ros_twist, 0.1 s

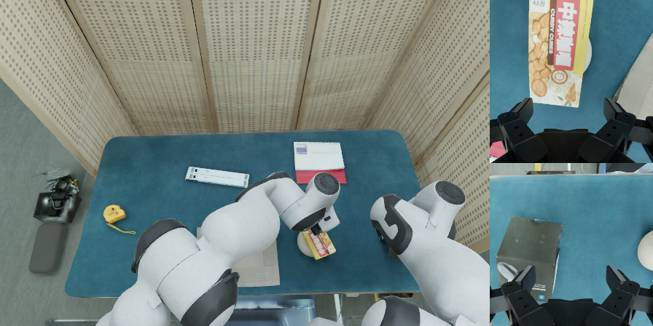R 345 -487 183, 0 0 -100, -1 100 0, 85. L 408 -212 126, 3 1 -100, -47 88 -1, 85. Camera 50 -13 1170, 50 2 -87, 0 -100 -2

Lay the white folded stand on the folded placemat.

right_twist: {linear: {x: 0.000, y: 0.000, z: 0.000}, angular: {x: 0.00, y: 0.00, z: 0.00}}
right_gripper: {position: 0.085}
left_twist: {linear: {x: 0.087, y: 0.110, z: -0.004}, angular: {x: -0.02, y: 0.00, z: 0.34}}
left_gripper: {position: 0.085}
